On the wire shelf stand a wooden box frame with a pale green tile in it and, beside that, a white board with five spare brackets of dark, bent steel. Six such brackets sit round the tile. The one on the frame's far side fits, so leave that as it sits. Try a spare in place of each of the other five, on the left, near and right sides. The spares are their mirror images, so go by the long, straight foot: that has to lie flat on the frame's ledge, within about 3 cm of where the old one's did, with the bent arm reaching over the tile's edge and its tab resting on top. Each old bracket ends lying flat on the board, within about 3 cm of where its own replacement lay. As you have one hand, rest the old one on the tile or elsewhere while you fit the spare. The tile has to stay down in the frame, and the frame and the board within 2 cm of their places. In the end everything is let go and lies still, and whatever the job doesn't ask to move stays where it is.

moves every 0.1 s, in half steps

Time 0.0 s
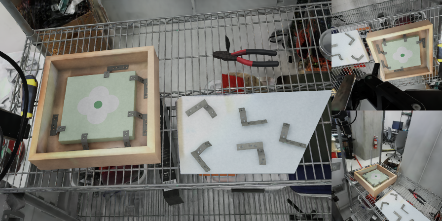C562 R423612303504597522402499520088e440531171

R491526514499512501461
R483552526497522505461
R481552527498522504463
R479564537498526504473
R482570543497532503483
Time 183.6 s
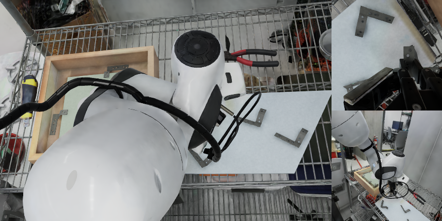C562 R487698346491598515423484561015e469567242

R460490536490536504490
R452490543490538504490
R446492545488544505490
R458496540490538504490
R451498547489540502490
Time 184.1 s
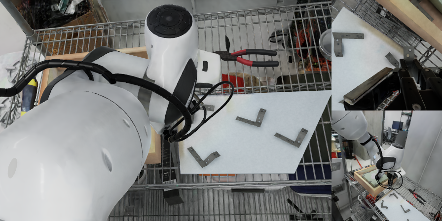C562 R476693351489599511440485578015e462567244

R446500551489544502490
R459506547490538501490
R452506551489540499490
R446508554487544501490
R459510547489538499490
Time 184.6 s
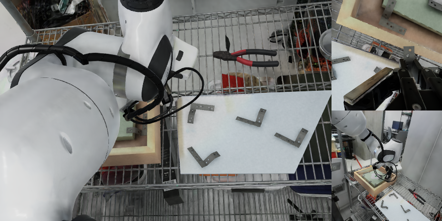C562 R464689357487599506460489591015e456570247

R452516554489540499490
R444522558487544501490
R459524550489536499490
R454540554489538499490
R452554554487542498490
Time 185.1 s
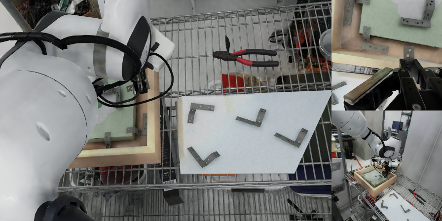C562 R453689363485599502482496598015e451577252

R462554547489536497490
R478570544493528495490
R494576538495520494490
R504576531496518496490
R507566526496514496490
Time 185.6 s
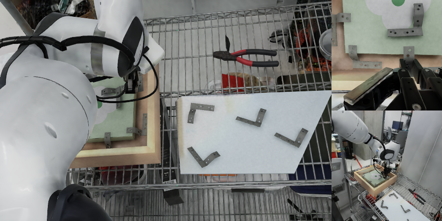C562 R449698367484599499495500600015e449587256

R509558522498510494490
R510550518500508494490
R510544515500506494490
R510542515500504494490
R510538515500504494490
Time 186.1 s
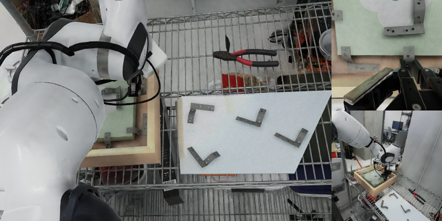C562 R449703368484599498497501600015e449593258

R509538513500504494490
R508540512500504494490
R506540510500504494490
R506534510500504494490
R506530510502504496490
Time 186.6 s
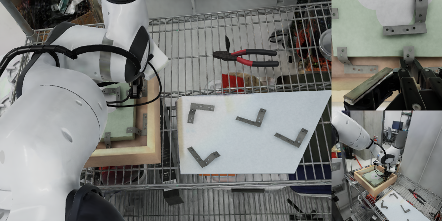C562 R449706369484599498497502600015e449595258

R505524512502504496490
R505522512502504496490
R506522510502504496490
R506522510502504496490
R506522510502504496490
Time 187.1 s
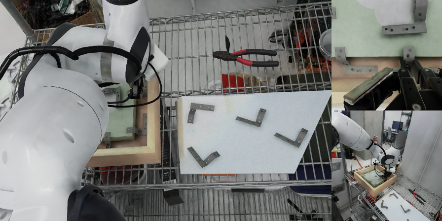C562 R450707369484599498498502600015e449597259

R505516509502504496490
R502510509
R498502507
R498500504
hold
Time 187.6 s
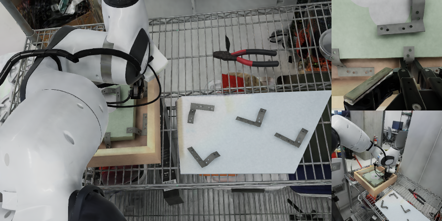C562 R450709370486599499499501600015e449599259

hold
R503500497
R503500497
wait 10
R500500497500500500525
R500498497500500500525
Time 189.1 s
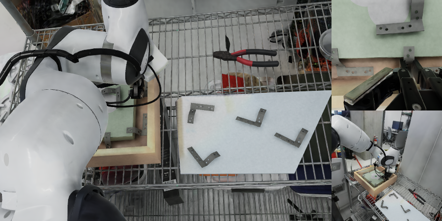C562 R450709370486599499500501600019e449599259

R500486497500500500525
R500472497500500500517
R494452500499498499508
R489436499
R459440499499494493510
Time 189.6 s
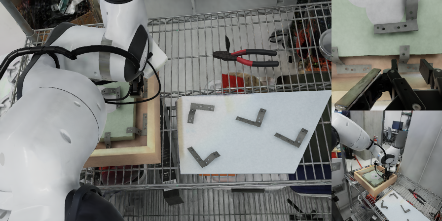C562 R450705372486599501499499600041e448597259

R431450495498492486510
R417462491497492484508
R408476490497492481500
R421486493497494481500
R438490494498494483500
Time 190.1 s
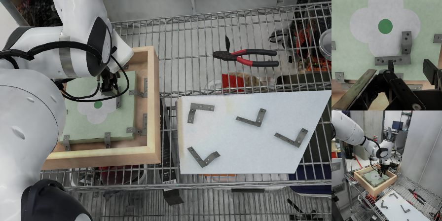C562 R434701372494600501494499600050e440594258

R453492496498496486500
R475492499499498490500
R489502499498498491500
R496510501498500494500
R496516501498500494500
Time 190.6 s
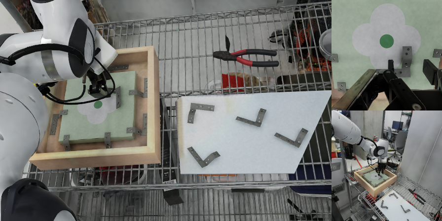C562 R429701372498600501492499600050e436594258

R494520502
R494514505
R494514508
R495514512
R496516514
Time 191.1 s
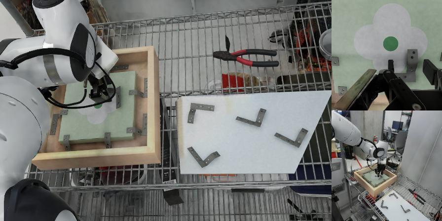C562 R429705370498600499492501600050e436596258

R495514515
R495508515
R496502517
R496500517
R496498517
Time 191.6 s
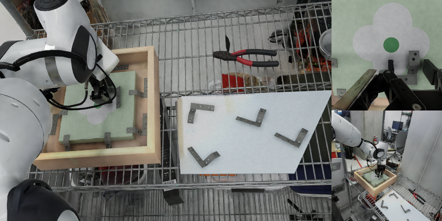C562 R429706370499600499492501600050e436597258

R496498517
R496500514
R497500508
hold
hold
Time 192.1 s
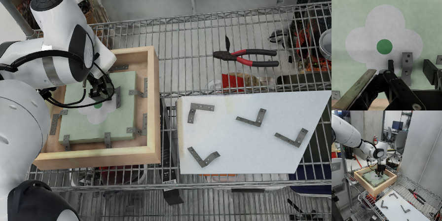C562 R428706373500600501492499600050e435599259

R502498496
R503496495
R500496494
R500498494
hold
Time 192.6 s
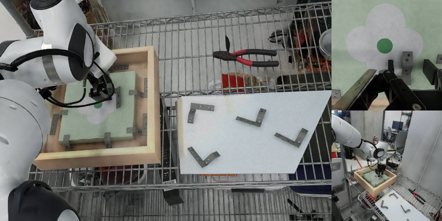C562 R429706372501600500492500600050e435600259

hold
hold
R500500497500500500460
R500500497500500500460
R500500497500500500460
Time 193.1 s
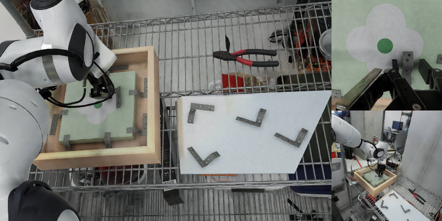C562 R429706372501600500492500600033e435600259

R500500497500500500462
R500488497500500500472
R500476497500500500481
R500460497500500500485
R500446497500500500485
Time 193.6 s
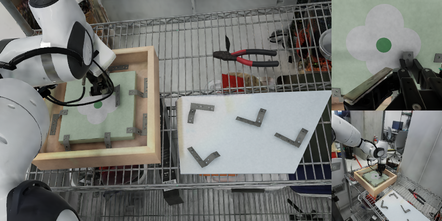C562 R429704373500600501492499600015e435599259

R500454494500500500485
R500466492
R501482489
R501492486
R499496487
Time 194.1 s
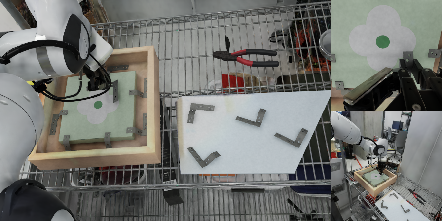C562 R429700373500600501492499600015e435596258

R499496490
R499494493
R497494497
R499494499
hold
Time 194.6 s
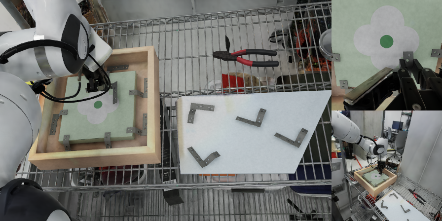C562 R429699372500600500492500600015e435594258

hold
R500504503
R501504504
R500504506
R500502506
R500502506
R500502506
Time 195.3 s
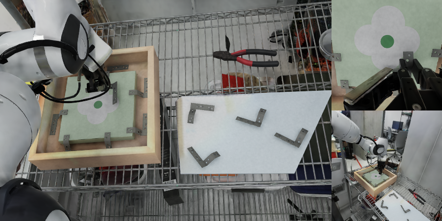C562 R429699372501600500492500600015e435593257

R500502506
R500502503
R500504503
R500504503
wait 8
R525488489500490500490
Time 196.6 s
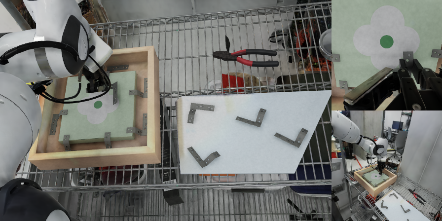C562 R429699372501600501492499600015e435593257

R549478477500482500490
R567470464499476501490
R582464448497472503490
R587458436496470504490
R585458427496468504490
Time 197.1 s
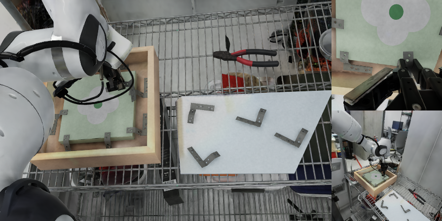C562 R442696370502600502479499598015e439587256

R561464433496474504490
R555472430496472504490
R557480428496468504490
R567486425498466504490
R556486434498472504490
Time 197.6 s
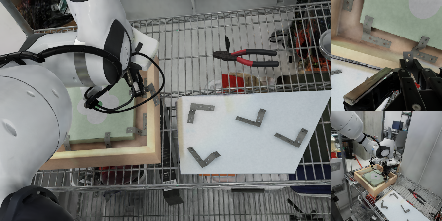C562 R456694362502600501464500593015e445578253

R561486433498472504490
R562486431498470504490
R568486429498466504490
R553486437498472504490
R556492437498472504490
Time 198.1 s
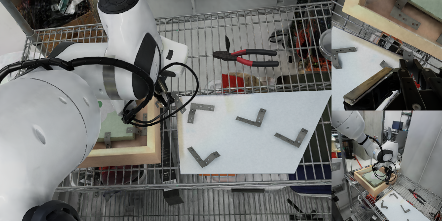C562 R469694355502600501450500587015e452572249

R558500435498470504490
R565506434498466504490
R553504442498472504490
R554506444498472504490
R556508442500470503490
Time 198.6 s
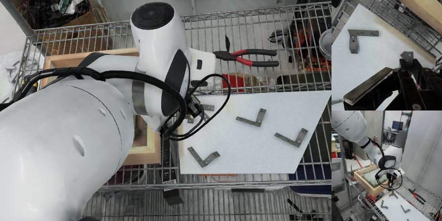C562 R482698347502600500437501578015e458570247

R562512440500468503490
R550508448500472503490
R553510445501472504490
R556510445501470504490
R563512441501468504490
